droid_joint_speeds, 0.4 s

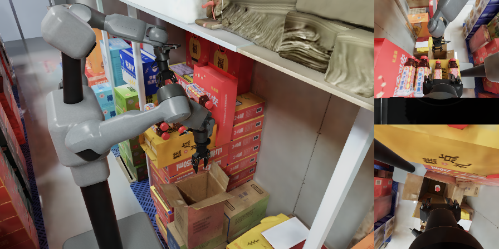R joints 59 64 -116 92 50 -20 -50, 492 -160 477, 0 0 -100, 96 29 0, 62. L joints 81 71 -53 -94 -90 20 63, 442 98 787, 4 -35 -94, -100 -9 -1, 65. Camera -7 -1054 1428, 36 75 -55, 90 -43 0

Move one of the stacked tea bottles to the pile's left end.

[0.00, 0.00, 0.00, 0.00, 0.00, 0.00, 0.00, 0.31, 0.14, -0.05, -0.05, 0.17, 0.08, -0.03, 0.03, 0.27]
